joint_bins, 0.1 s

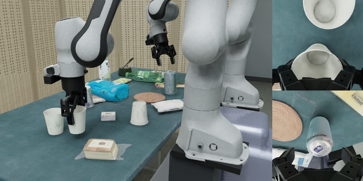R joints -9 -7 5 -148 11 117 -31, 331 -241 158, -38 19 -91, -44 -90 -1, 85. L joints 6 4 14 -154 -5 158 -35, 387 395 74, 0 -2 -100, 26 -97 2, 65. Camera -196 990 428, 48 -83 -30, -86 -50 0

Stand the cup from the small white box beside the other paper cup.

128 128 128 128 128 128 128 254 128 128 128 128 128 128 128 197
